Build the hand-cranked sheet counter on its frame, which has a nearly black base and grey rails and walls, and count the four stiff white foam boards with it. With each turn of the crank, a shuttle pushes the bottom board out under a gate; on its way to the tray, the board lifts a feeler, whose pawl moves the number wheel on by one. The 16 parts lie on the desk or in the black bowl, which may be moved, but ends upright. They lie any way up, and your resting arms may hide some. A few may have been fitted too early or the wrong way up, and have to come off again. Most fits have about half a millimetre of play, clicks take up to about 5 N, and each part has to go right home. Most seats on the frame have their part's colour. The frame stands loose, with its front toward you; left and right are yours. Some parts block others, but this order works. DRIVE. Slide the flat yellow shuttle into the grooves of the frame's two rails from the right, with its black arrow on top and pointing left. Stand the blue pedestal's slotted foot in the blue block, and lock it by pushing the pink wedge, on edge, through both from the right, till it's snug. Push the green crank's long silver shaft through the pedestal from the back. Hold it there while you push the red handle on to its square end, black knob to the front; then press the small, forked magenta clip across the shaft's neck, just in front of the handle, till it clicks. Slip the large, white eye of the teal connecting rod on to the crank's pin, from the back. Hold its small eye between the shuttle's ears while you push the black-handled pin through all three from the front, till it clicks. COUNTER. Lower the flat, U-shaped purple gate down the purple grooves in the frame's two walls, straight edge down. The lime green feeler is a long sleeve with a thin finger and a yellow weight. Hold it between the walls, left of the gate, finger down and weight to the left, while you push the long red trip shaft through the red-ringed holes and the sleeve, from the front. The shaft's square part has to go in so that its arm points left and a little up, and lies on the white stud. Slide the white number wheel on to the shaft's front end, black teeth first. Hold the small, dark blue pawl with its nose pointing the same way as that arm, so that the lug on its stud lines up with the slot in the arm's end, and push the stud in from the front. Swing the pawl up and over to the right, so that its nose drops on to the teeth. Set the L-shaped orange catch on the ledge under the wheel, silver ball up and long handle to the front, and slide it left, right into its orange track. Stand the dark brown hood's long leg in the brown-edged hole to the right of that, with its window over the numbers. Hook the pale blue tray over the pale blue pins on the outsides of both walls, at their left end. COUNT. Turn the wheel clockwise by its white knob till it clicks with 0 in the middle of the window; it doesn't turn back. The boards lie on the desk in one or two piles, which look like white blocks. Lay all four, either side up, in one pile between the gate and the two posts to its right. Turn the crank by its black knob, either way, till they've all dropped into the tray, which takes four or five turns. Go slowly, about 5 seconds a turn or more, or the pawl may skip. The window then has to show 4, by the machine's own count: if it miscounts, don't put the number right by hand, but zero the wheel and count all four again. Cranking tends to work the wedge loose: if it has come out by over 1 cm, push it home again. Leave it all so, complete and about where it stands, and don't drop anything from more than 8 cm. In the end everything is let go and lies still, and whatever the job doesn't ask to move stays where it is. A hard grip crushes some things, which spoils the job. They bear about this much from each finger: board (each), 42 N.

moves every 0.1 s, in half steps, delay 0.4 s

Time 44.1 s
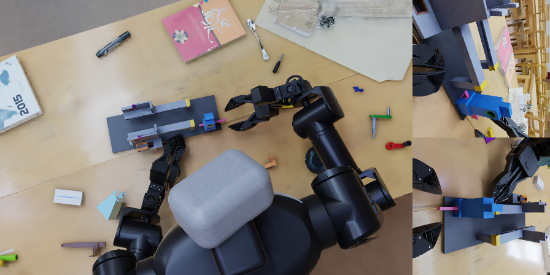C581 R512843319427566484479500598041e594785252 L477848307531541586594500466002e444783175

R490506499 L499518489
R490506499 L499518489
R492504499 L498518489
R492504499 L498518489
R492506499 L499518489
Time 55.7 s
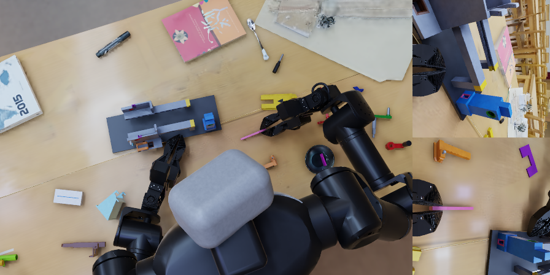C581 R540849310442578478465500594006e609776248 L477848307531541586594500466002e444783175

L498518489
L498518489
L499518489
L499518489
L499518489
L498518489
L498518489
R500500500500500500525 L499518489
R500500500500500500525 L499518489
R506490502500500500521 L499518489
R511482504500500500509 L498518489
R517478506 L498518489
R519478506 L499518489
R512486502 L499518489
R506496500 L499518489
L498518489
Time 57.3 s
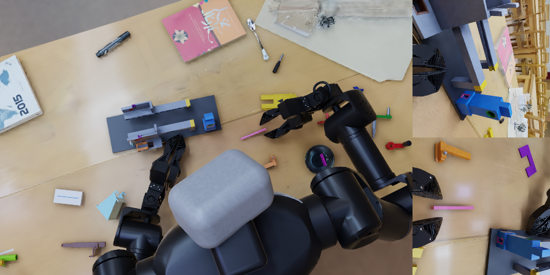C581 R541847311442578478465500594029e610775248 L477848307531541586594500466002e444783175

L498518489
L499518489
L499518489
L499518489
L498518489
L498518489
L499518489
L499518489
L499518489
L498518489
R458490505498504512500e486512504 L498518489
R382470517493512532500e456532512 L499518489
R364464521492514535500e448538516 L499518489
R426478513495506520500e471520511 L499518489
R483496507 L498518489
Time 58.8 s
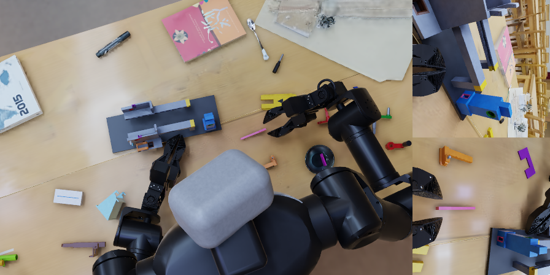C581 R542845312441578478466500594030e610775248 L477848307531541586594500466002e444783175

L498518489
L499518489
L499518489
L499518489
L498518489
